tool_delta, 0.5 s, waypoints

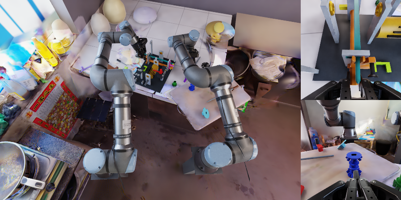R 289 1006 713, 2 29 -96, -100 1 -2, 1. L -63 1020 928, 44 88 -19, -42 1 -91, 18. Camera 1068, -2 89 47, 100 2 0

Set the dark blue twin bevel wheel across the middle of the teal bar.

R502498503500504499501 L500500500500500500482
